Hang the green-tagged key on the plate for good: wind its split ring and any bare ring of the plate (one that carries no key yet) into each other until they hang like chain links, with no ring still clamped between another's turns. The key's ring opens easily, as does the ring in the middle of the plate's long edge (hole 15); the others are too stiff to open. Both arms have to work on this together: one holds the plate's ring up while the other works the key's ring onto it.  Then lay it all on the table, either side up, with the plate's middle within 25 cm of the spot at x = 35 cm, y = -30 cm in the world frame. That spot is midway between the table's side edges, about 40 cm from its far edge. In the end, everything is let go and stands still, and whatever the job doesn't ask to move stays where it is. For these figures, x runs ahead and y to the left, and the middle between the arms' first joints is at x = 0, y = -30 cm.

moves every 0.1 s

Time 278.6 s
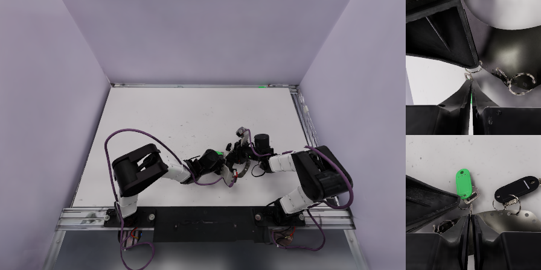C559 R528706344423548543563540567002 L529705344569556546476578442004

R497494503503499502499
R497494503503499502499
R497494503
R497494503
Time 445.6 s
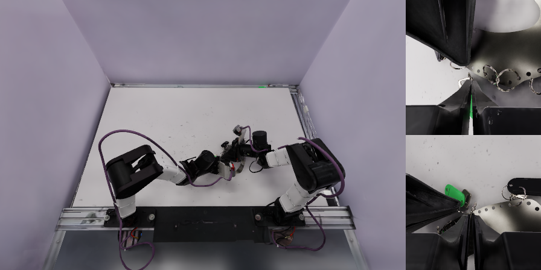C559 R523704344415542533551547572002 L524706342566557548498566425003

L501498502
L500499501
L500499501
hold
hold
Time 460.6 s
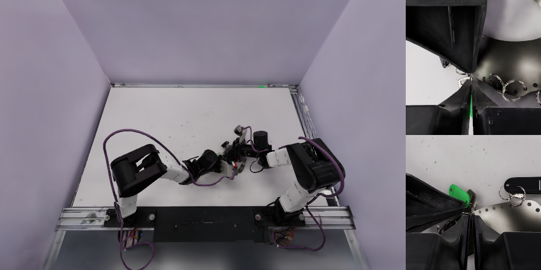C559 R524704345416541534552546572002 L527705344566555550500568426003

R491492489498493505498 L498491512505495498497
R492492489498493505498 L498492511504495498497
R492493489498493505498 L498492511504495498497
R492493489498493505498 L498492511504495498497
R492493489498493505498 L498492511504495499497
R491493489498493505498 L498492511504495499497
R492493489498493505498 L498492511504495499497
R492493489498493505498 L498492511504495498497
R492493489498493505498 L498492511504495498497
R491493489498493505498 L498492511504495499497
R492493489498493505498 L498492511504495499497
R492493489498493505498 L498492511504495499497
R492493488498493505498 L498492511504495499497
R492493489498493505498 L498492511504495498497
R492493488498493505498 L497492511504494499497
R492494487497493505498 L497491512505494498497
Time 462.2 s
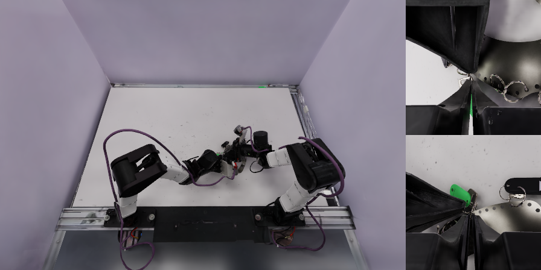C559 R524704344415541534551547572003 L527705345566555551500568427003

R492494487497493505498 L497491512505494498497
R493495488497493504498 L497492511504494499497
R493496488496493504498 L497492512504494499497
R493496487496493504498 L496492512504494499497
R493496487496494504498 L497492512504494499497
R493496487496494504498 L497492512504494499497
R493496487496494504498 L497491512504494499497
R493496487496494504498 L497492512504494499497
R493496487496494504498 L497492512504494499497
R493496487496494504498 L497492512504494499497
R493496487496494504498 L497491512504494499497
R493496487496494504498 L497492512504494499497
R493496487496494504498 L497492512504494499497
R493496487496494504498 L497491512504494499497
R493496487496494504498 L497491512504494499497
R493496487496494504498 L497492512504494499497
R493496487496494504498 L497492512504494499497
R493496487496494504498 L497491512504494499497
R493496487496494504498 L497491512504494499497
R493496487496494504498 L496492512504494499497
R493496487496494504498 L497492512504494499497
R493496487496494504498 L497492512504494499497
R493496487496494504498 L497492512504494499497
R494497490497495503498 L496492510504495499497
R495497492497496502498 L496493508503496499497
R495497494498496502498 L496494506502497499497
R496498496499497501498 L496494504502497499497
R496498498499498501498 L495495502501498500497
R497498500500499500498 L495496500500499500497
R498498502501500500498 L495496498
R499498504502501499498 L494497496499501500497
R498498504 L494497496
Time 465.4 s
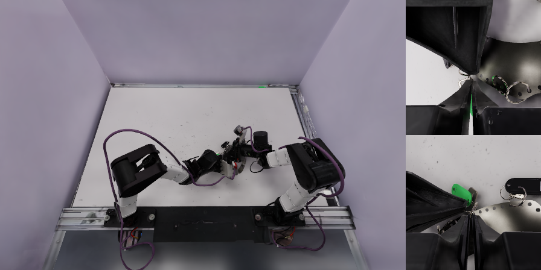C559 R524704344415541533551547572003 L527705345566554552501569427003

R498498504 L494497496
R499498504 L495497496
R499498505 L495497497
R500499505 L496497497
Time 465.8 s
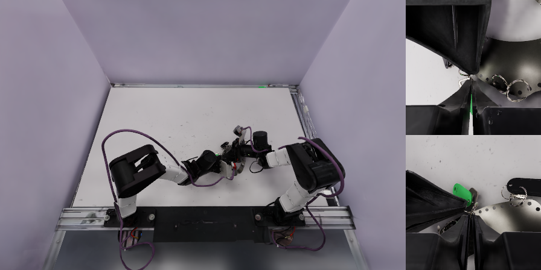C559 R523704343414540532549547573003 L526704344567554551500568427003

R501499506502502499498 L497498499
R502499507502503499498 L498499500
R502500508502503498498 L498499501
R503500508502503498498 L498499502
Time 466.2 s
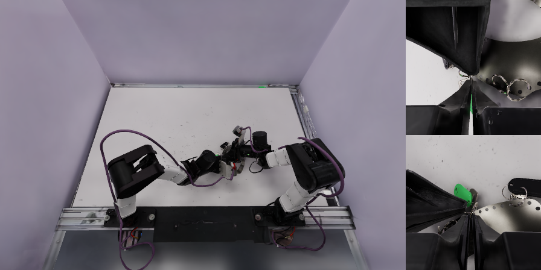C559 R523704343414540531549548573003 L526704343567555550500568426003

R503500508502503498498 L498499502
R503500508502503498498 L498500502
R503500508502503498498
R503501507502503498498
R503500507502503498498
R503501507501503498498
R502501507501503499498
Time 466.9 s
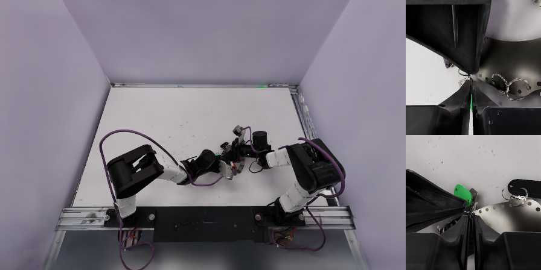C559 R523703344414540532549547573003 L525704344567555550500568426003

R502501505
R502502504
R502502503
R502502502
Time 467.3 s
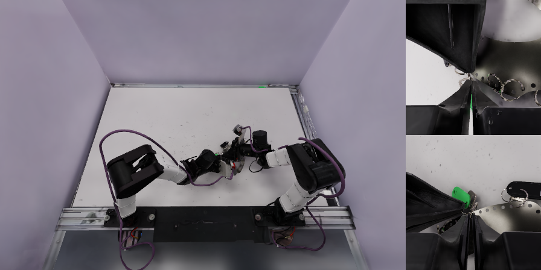C559 R523703345415540533550546573003 L525704344567555550500568426003

R502503500
R502503501
R502503500
R502503500
R502503500
R501503500
R501503499
R501503499
R501503499
R501503499
R500503498 L500499500497497497497
R500502498 L500498500493494494497
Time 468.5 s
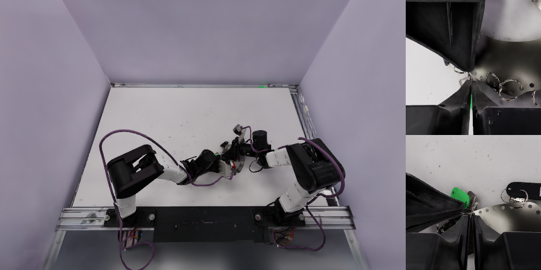C559 R523703345415540534550546573003 L525704344566555551501567426004

R501502498 L500498500490492491497
R501502498 L500497500488490489497
R501501498 L500496500487490488497
R500501498 L500494500486489487497
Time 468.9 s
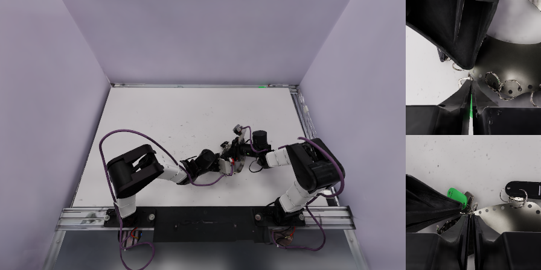C559 R523703345415540534551546573003 L525704344566555551511560421004

R500501498 L500493500486489487497
R500500498 L500493500486489486497
R500500498 L500492501486489486497
R500500498 L500492501486489486497
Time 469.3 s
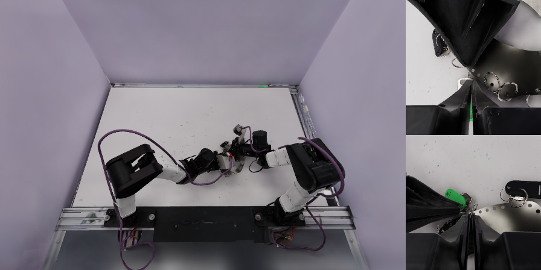C559 R523703345415540534551546573003 L524705344566555551525548416004

R500501498 L501490502486489486497
R500501498 L501489503487489485497
R500500498 L501488504487488485497
R500500498 L501487504488488485497
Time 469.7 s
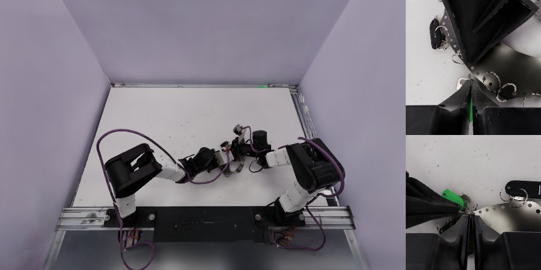C559 R523703345415540534551546573003 L523705344566555551537534414004

R499500498 L502487505488488485497
R500500498 L502487505488488485497
L502487506488488485497
L502487506488488485497
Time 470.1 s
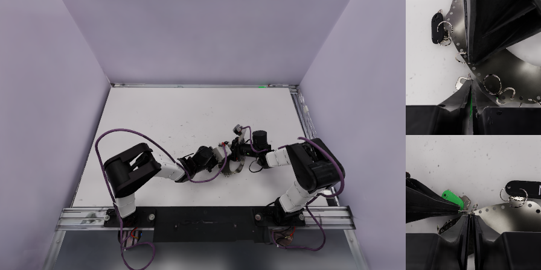C559 R523703345415540534551546573003 L523704345566555551549520415004

L503487506488488484497
L503487506488489484497
L503487506488489484497
L504487506488489484497
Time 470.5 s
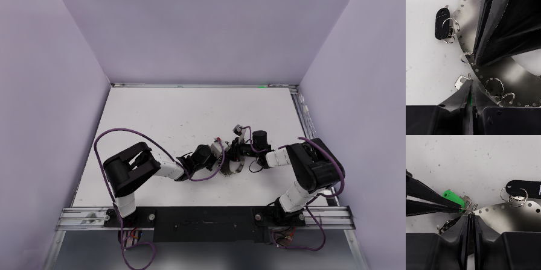C559 R523703345415540534550546573003 L523704346566555551559505419004

L504487506488488485497
L504487506489488485497
L504487506492491488497
L503487506496494490497
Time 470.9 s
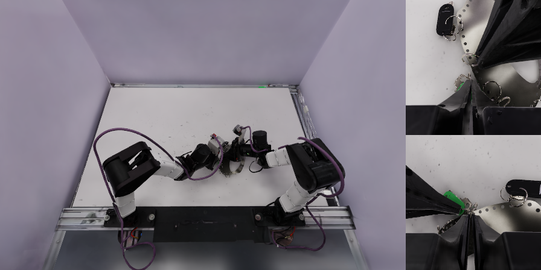C559 R523703345415540533551547573003 L523704346566554551566491425003

L503487507499496493497
L503488506500497494497
L503487506501498495497
L503487507502498495497
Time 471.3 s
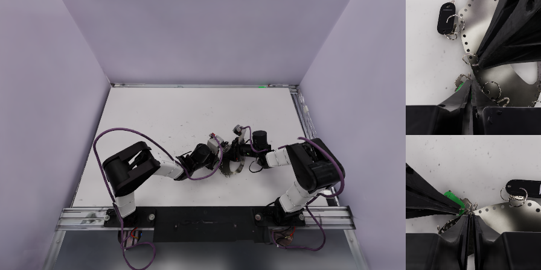C559 R523703345415540533551547573003 L523704346566554552567488427003

L503488507502499495497
L503488506502499496497
L503490503502500497497
L503494501
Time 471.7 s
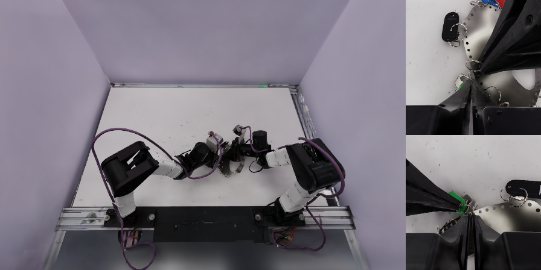C559 R523703345415540533551546573003 L523701348567551553568487428003

L502497500
hold
L501501499
L501502499
L501502499
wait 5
L500502501499501500497
L500502502499501499497
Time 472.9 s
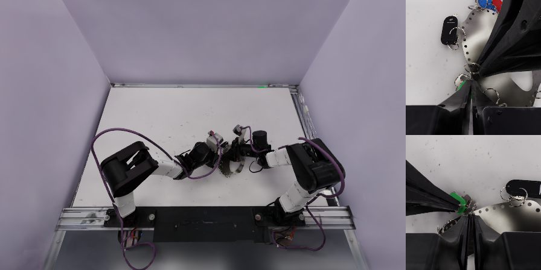C559 R523703345415540533551546573003 L523700348568550553567486427003

L501502502498502498497
L500502504498502497497
L499502506498501496497
L500503506498501496497
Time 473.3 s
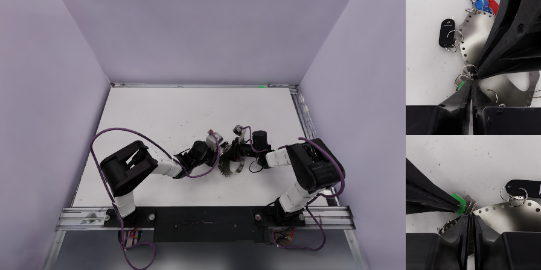C559 R523703345415540533551546573003 L524700348571549551565484426003

L500505504497502496497
L499507503497502497497
L499507503497501498497
L498507502
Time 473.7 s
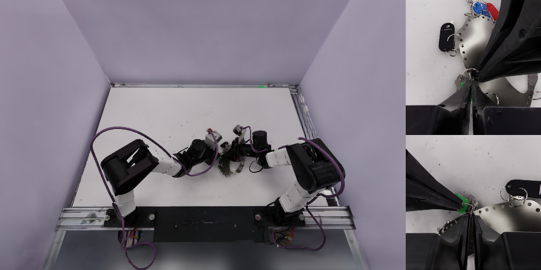C559 R523703345415540533551546573003 L524699349573547549563481424003

L499507501
L498507501
L498508501
L497507501
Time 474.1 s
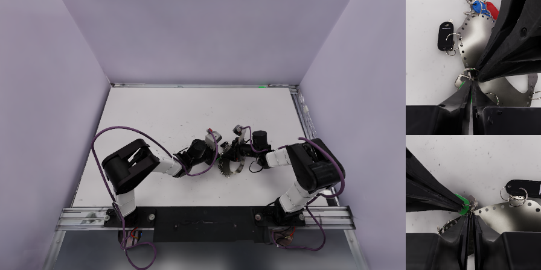C559 R523703344415540533551547573003 L524700349574547548562480425003

L498504501
L498502500
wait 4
L499502500
L500502501
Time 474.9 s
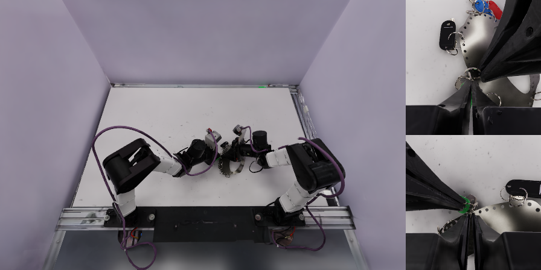C559 R523703344415540533551547573003 L524701349573547549563479425003

L500503502
L500503502
L500502502
L500502501
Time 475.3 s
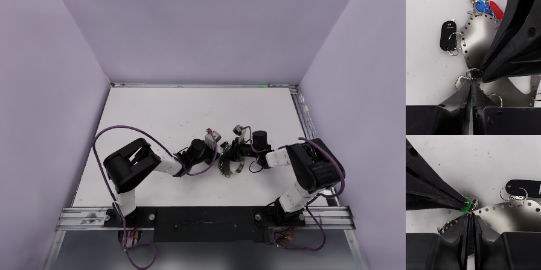C559 R523703345415540533551546573003 L524701350574547549563479425003

L500502501
L500502501
L500502501
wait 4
L500502501
L501502501
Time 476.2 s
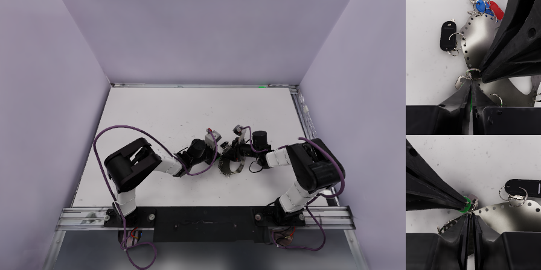C559 R523704345415541534551546572003 L524701350574547549563479425003

L501502502
L502503502
L501503501
R498499499 L500503500
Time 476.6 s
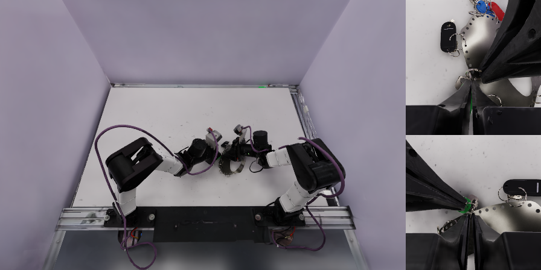C559 R524704345416541535552546572003 L525701351574547549563479425003

R498499498 L499503500
R498499498 L499502500
R498499498 L499502500
R498499498 L499502500
R498499498 L499502500
R498499498 L499502499
R498499498 L498502499
R498499499 L498502499
R498499499 L498502499
R498499499 L498502499
R498499499 L499502499
R498499499 L499502499
R498499499 L499502499
R498499499 L499502499
R498499499 L499502499
L498502500
L497503501
L497503501
L496503502
L496503503
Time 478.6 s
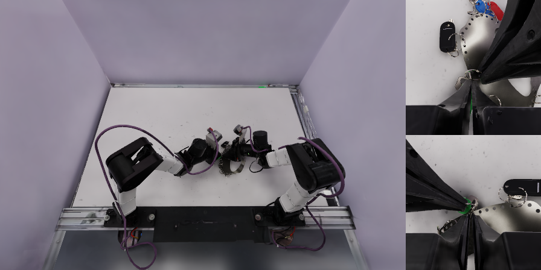C559 R524704345416541535552546572003 L525701350574547548562479425003

L495503503
L495503503
L495503503
L495503504
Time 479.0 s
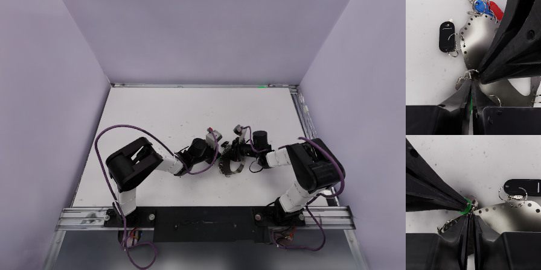C559 R523704345416541535552546572003 L525701350574547547562478424003

L495503504
L496503503
L496503503
L496503503
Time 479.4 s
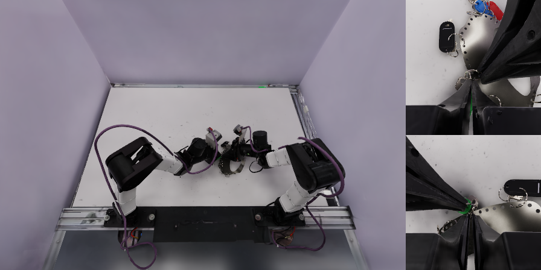C559 R523704345416541535552546572003 L525701351575547547561478424003

L496503503
L496503503
L496503502
L496503502
L496503502
L497503502
L497503502
L497503502
L497503502
L496503502
L495503503
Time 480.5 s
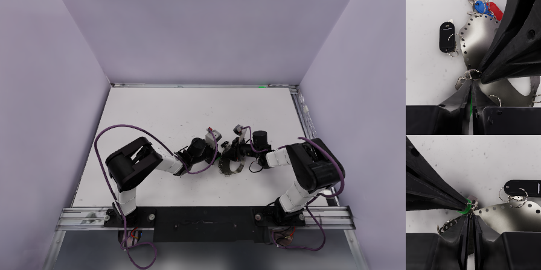C559 R523704345416541535552546572003 L525701351575546547561478424003

L495503503
L494503503
L494503504
L493503504
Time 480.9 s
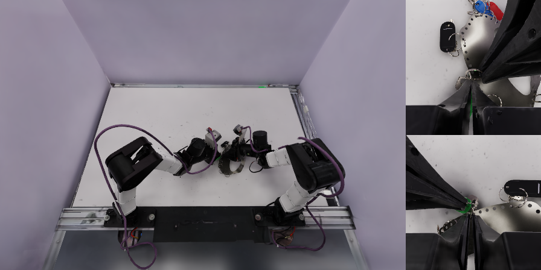C559 R523704345416541535552546572003 L525701351575546547561478424003

L494503504
L494503504
L494503504
L494503504
L494503504
L494503504
L494503504
L494503504
L494503504
L494503504
L494503504
L494503504
L494503504
L494503504
L494503504
L494503504
L493503505
L492503505
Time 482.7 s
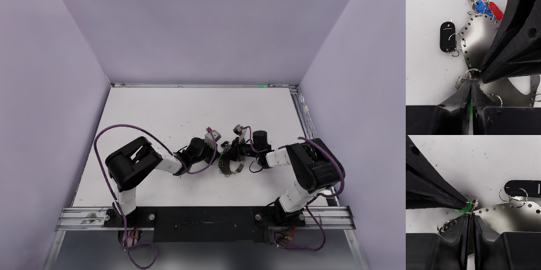C559 R523704345415541535552546572003 L524701351576546546560478423003

L492503505
L492503505
L492504505500497502497
L492504505500497502497
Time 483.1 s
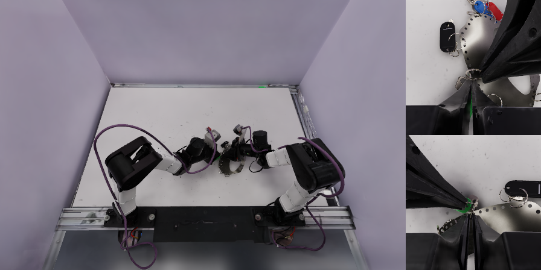C559 R523703345415540535551546573003 L524701351576545546560477423003

L492504505500497502497
L493504505500497502497
L493504505500497503497
L493504505500497503497
L493504505500497503497
L493504506500497503497
L493504505500497503497
L493504505500497503497
L493504505500497503497
L493504505500497503497
L493504506500497503497
L493504505500497503497
L493503506500497503497
L493502506500497503497
L494502506499497503497
L494501506499497503497
L494501506500497503497
L494501506500497502497
L494501507500497502497
L494501507500497502497
L494501507500497502497
L494501507500497502497
L494501507500497502497
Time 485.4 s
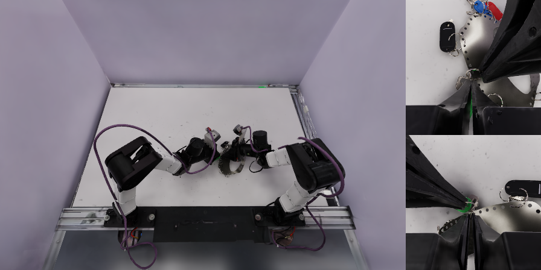C559 R523703345415541534551546572003 L524701351577546545559477423003

L494501506500497502497
L494501507500497502497
L494501506500497503497
L494501507500497503497
L494501507500497502497
L494500507500497502497
L494500507500496502497
L494500507500496502497
L495500507500496502497
L494500507500497502497
L494500507500497502497
L494500508500497502497
L493500508500496502497
L494500508500496502497
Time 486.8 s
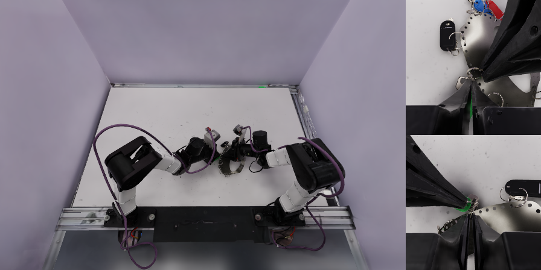C559 R523704345415541534551546572003 L524701350577546545559477423003

L494500508501496502497
L494500508501496502497
L494500508501496502497
L494500508501496502497
L494500508501496502497
L494500508501496502497
L494500508501496502497
L494500508501496502497
L494500508501496502497
L494500508501496502497
L494500508501496502497
L494500508501496502497
L494500508501496502497
L494500508501496502497
R500501500 L494500508501496502497
L494499508501496502497
R500502499 L494499508501496502497
R500502499 L495499507501496502497
R500502499 L495499507501496502497
R500502499 L495499507501496502497
R500502499 L495499507501496502497
R500502499 L495499507501496502497
R500502499 L495499507501496502497
R500502499 L495499507501496502497
R500502499 L495499507501496502497
R500502499 L495499507501496502497
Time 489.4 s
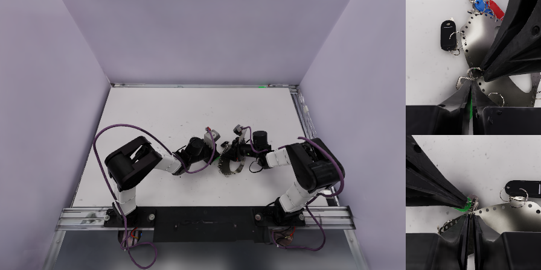C559 R523703345415540535551546573003 L524701351577546545559477423003

R500502499 L495499507501496502497
R500502499 L495499507501496502497
R501502499 L495499507500496502497
R501502499 L495499507500496502497
R501502498 L495499506500496502497
R501502499 L495499506500496502497
R501502499 L496498507501496502497
R501502499 L496498507501496502497
R501502499 L496498507501496502497
L496498507501496502497
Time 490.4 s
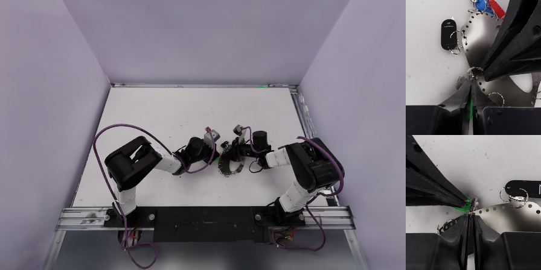C559 R523704345415540535551546573003 L523702351576547545559477423003

L496498507501496502497
L496497507501496502497
L496497507501497502497
L496497507501496501497
L496497507501497501497
L496497507501497501497
L497497505501496501497
L497496503501497501497
L497496501501497501497
L497495499501497501497
L498495497501497501497
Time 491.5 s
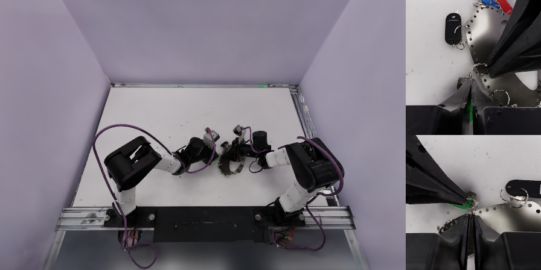C559 R523703344414539532549547573003 L521704352573550548563479425004

L502490495502498499497
R504503507502504497498 L511487486501503496497
R505503511503505496498 L514487482500506495497
R505503511503505496498 L517487480499508494497
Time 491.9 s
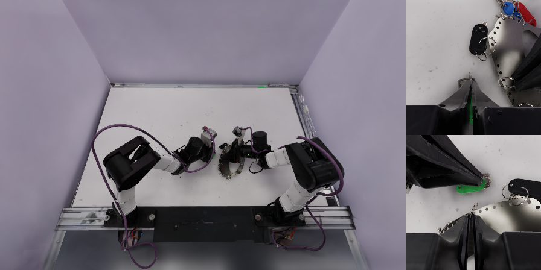C559 R522703342412538529546550574003 L518704355567551554570483430004

R505503511503505496498 L518487479499509493497
R504503510503505496498 L519487478498510493497
R503502508503504497498 L519487477498510493497
R502500506502502498498 L517487481498509493497
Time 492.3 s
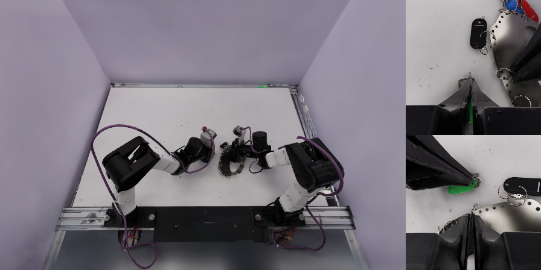C559 R523704344415541533550547572003 L518704354567551554569484430004

R501499504 L517488483499508493497
R500498502 L516488488499507493497
R499497502 L512488495500505494497
R499497502 L508488500501503495497
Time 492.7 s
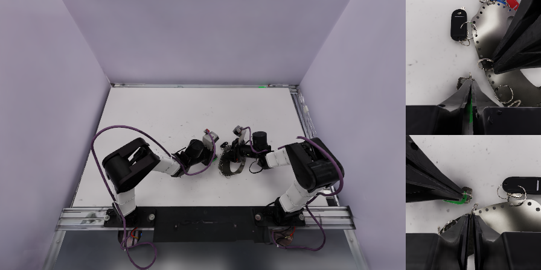C559 R523705344415541534551547572003 L520704349571551548564480426004

R499497502 L506488503502501496497
R499497502 L505489505503500496497
R499497502 L504490506503499497497
R499497502 L503493506503499498497
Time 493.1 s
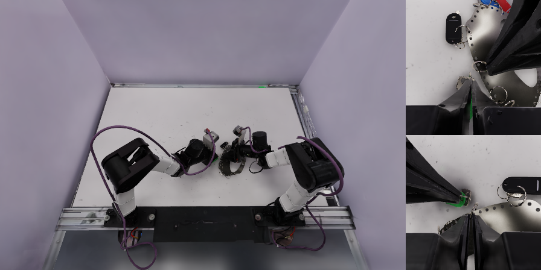C559 R523705344415541533551547572003 L521702349573549547563479425004

R499497501 L502495505
R499498501 L501496504
R499498500 L501497504
L500498504
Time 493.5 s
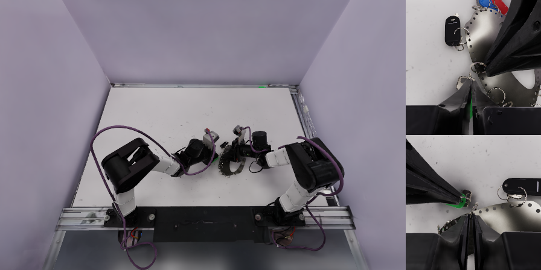C559 R523704345415541534551546572003 L522702350574548548563479425004

L500498504
L500498503
L501498502
hold
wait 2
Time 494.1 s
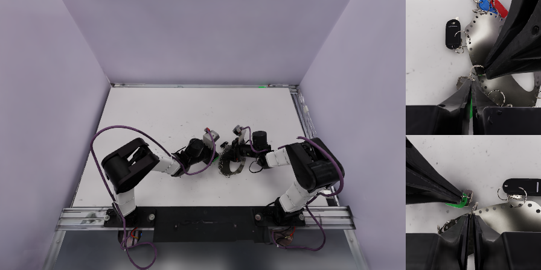C559 R523704345415541534551546572003 L522701350574547548563479425004

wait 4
L499501500498504499497
L499501500497507499497
R500499500 L500501499496511498497
L499502498495513498497
R500498500 L499505496494515498497
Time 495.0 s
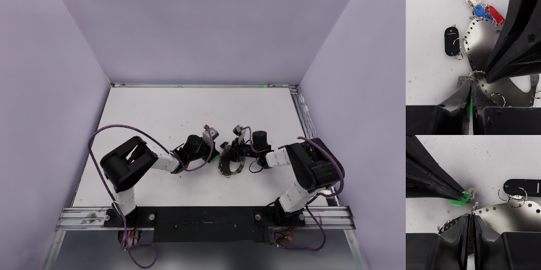C559 R523704344415541533551546573003 L522699352578545543557476422004

L499508493493516499497
L500511491492517499497
L499514490492517500497
R501500500 L499518490491517501497
